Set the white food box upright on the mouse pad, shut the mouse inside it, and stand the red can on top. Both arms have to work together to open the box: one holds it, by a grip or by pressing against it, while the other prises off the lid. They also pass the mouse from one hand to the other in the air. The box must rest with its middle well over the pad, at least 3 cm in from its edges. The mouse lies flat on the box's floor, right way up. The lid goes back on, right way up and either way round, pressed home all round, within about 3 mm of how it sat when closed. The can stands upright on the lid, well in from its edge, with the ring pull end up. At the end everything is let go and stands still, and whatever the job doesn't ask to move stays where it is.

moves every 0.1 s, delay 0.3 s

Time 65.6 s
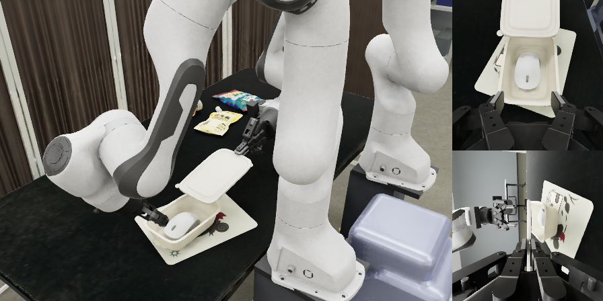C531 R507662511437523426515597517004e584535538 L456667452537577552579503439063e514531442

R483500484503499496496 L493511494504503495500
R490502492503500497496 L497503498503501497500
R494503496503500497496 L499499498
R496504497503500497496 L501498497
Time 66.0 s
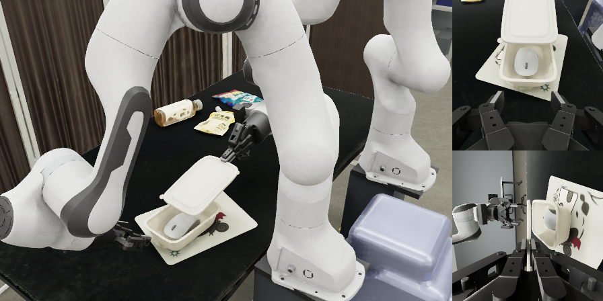C531 R498660501438527426518596520004e585535534 L449672444549564559577500436063e491543445

R496503496502500497496 L502499497
R496503496502500498496 L502500497
R496502496 L502500498
R497501496
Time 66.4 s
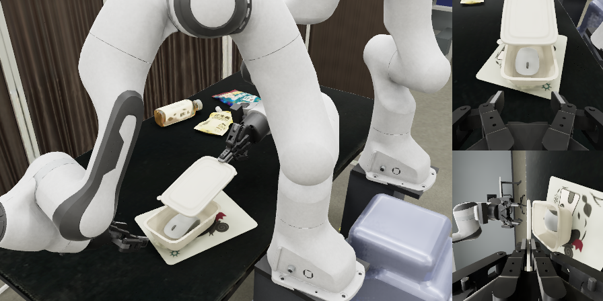C531 R497660501438527426518596520004e585535534 L448672444550563560576500435063e488545445

R499501498
hold
hold
hold
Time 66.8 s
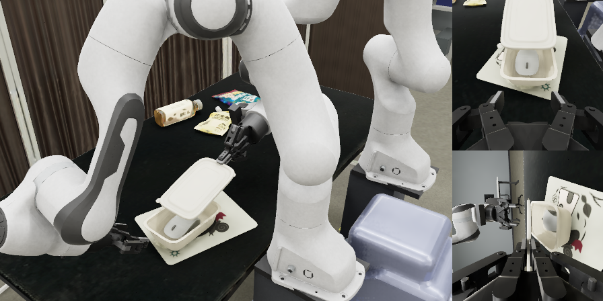C531 R496660500439529427520596522004e585535533 L448672443550561561577501437063e488545444

hold
hold
hold
hold
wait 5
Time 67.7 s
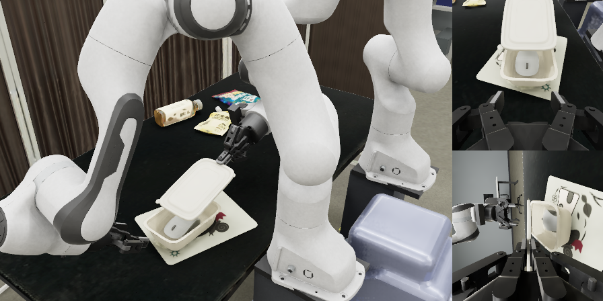C531 R496660500439530427520595522004e585535533 L449672444550561561577501436063e488545444

R497501497
R494502493
R489503487
R485505480
R482506476
R480508473
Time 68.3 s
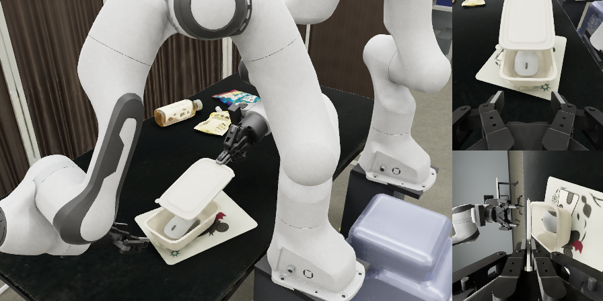C531 R496661499438530427520596521004e584535533 L449672444550561561577500436063e488545444

R481510475
R481510477502499500496
R484510482
R487510486
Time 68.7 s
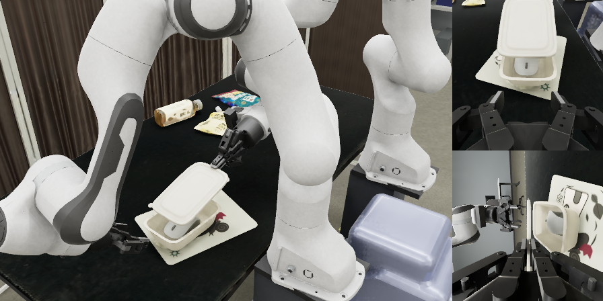C531 R492661494438528427520596521004e582536530 L449672443550561561577500436063e488545444

R490510490
R492511493
R494512494
R496513495
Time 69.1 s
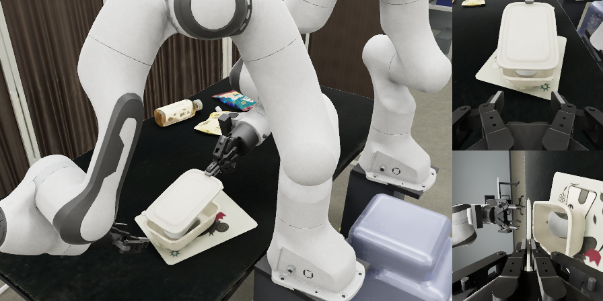C531 R489663490438529427519596521004e579538527 L449672444550561561577500436063e488545444

R497516496
R498518496
R500521497
R501525499
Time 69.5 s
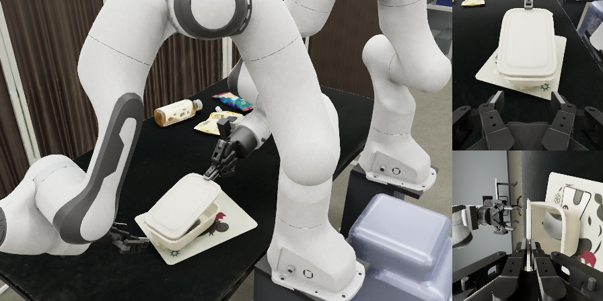C531 R488666490438530428521595522004e577540526 L449672444550562561577500436063e488545444

R501527501
R501527502
R501527502
R501526503
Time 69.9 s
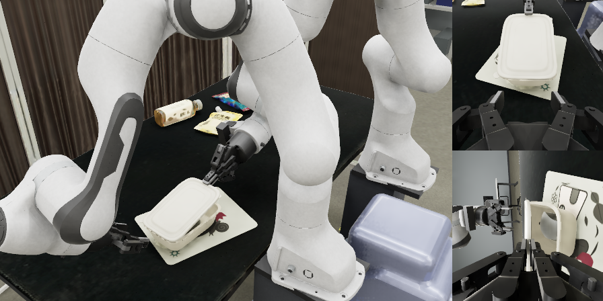C531 R488669489438529427521596521004e574542524 L449672444550562561577500436063e488545444

R501523503
R500519502
R499515501
R499511501
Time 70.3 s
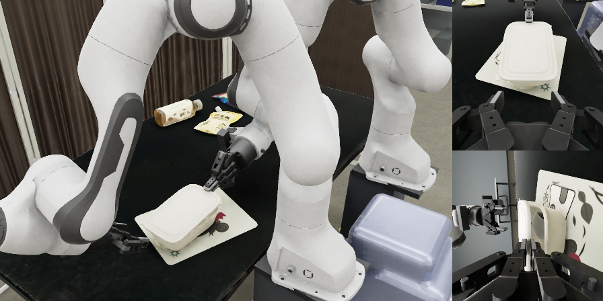C531 R488674489438530427521596521005e571545522 L449672444550562561577500436063e488545444

R499509501
R499508501
R499507501
R499507500
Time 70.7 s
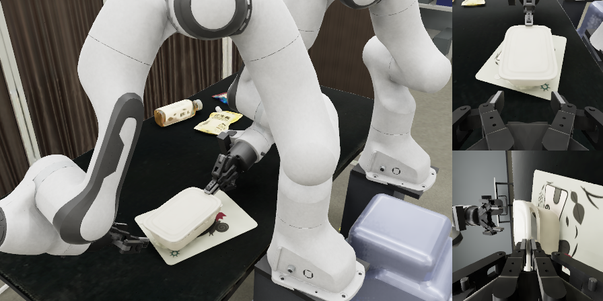C531 R488677489438530427521595521005e569547521 L449672444550562561577500436063e488545444

R499505500
R499503500
R500503501
R500502501
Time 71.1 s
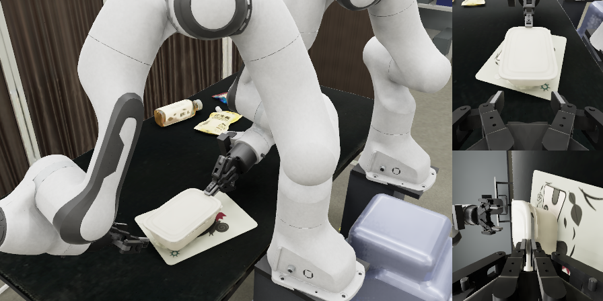C531 R488678489438529427520596522005e568548521 L449672444550562561577500436063e488545444

R500502501
R499502501 L509498511497500502484
R499502501 L518496523495501504484
R499502501 L531492539492501507465
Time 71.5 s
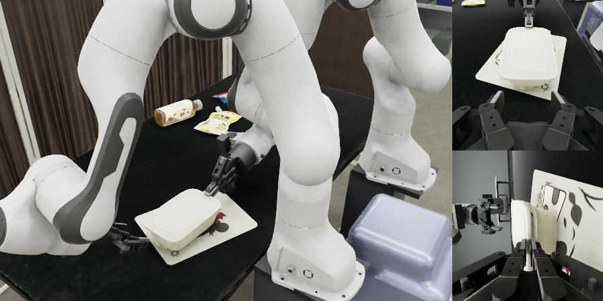C531 R488678489438529427519596522005e567548521 L449672444550562561577500436063e489545444

R499502501 L542486551491501509474
L548482556490500510460
L551481556491500511464
L546487548493499510469
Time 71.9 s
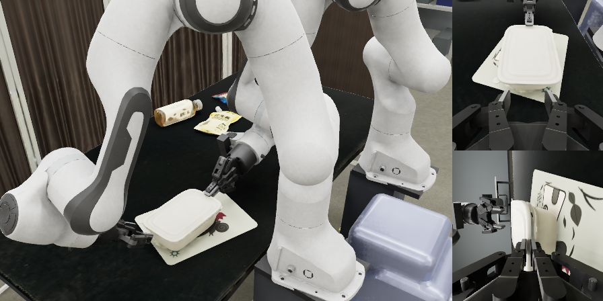C531 R488679489438529427519596522005e567549521 L452673449550566556576498435044e493542446

L540494539496499508478
L532503528498499506487
L524510521499499504500
L515514515500498503500
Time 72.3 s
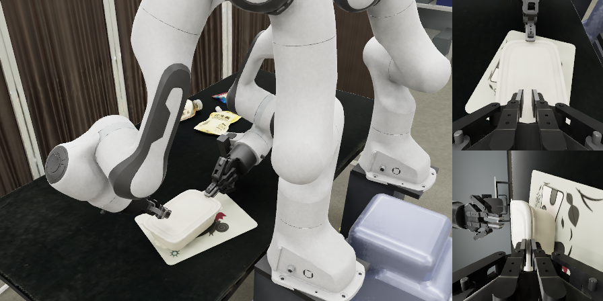C531 R488679490438529427519596522006e567549521 L462671463546574550575497434013e509533447

L509516512500498502500
L504518509501498502500
L500520506
R500499500500501500514 L499521504
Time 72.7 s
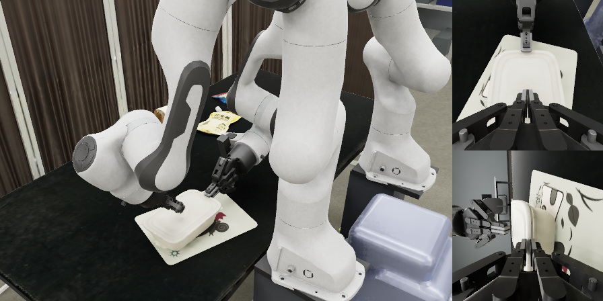C531 R488679490439530427519596522006e567549521 L471674470544576547575498434001e516530446

R500499500500501500507 L499520502
R499497500500501500518 L498519502
R499495499500500500509 L498517502
R502494501500500500508 L498512501
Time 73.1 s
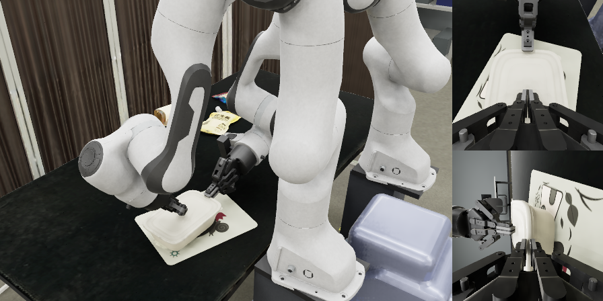C531 R488680490438530427520595522010e567549521 L472677471543576548576498435001e514531448

R505494504 L497507501
R512494512 L496493498
R518493519 L494479496
R520492520 L493474496
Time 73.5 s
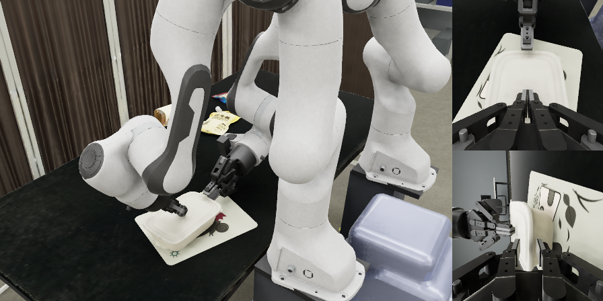C531 R488680490438530427520595523024e566549521 L472677471543576549576499435001e513531448

R521490517 L493469496
R517487509498498501500 L496474497
R514485502497497501500 L499480498
R512485498497497502500 L501487498
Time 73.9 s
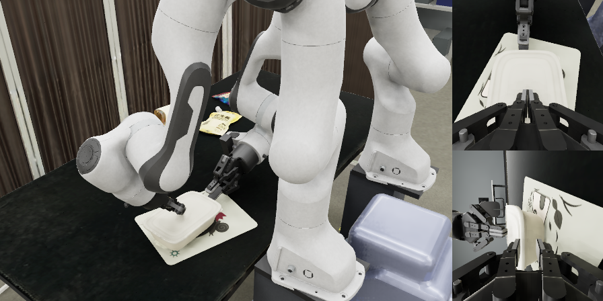C531 R490682495437532429521595524023e566549522 L471675471543577547576498435001e515530447

R511486497497497502500 L502491498
R511487497497497502500 L503493498
R511487497497497501500 L503493498
R509489499498497501500 L502494498
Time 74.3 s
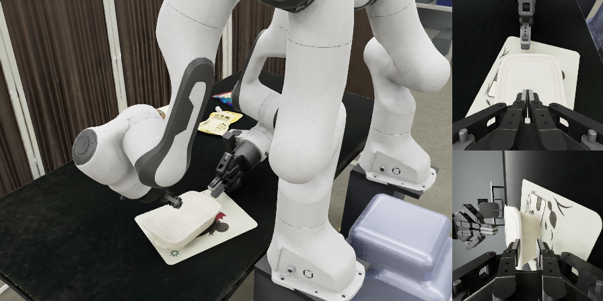C531 R491682497437533430522595524023e567548524 L470671471542577548576499435001e519529445

R506491500 L501495499
R503495500 L501497501
L502499502
L502500502
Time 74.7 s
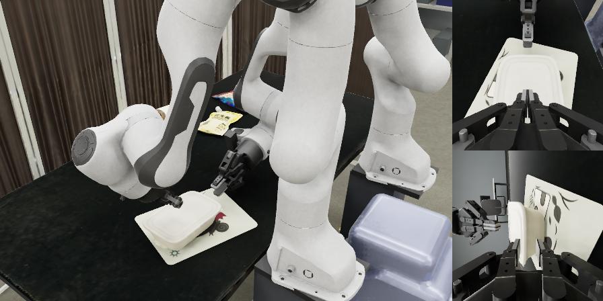C531 R493679496438531428520595523023e568547524 L470670470542577549576499435001e520529444

R499503499 L501501501
R499503499
R499503499
R499503499
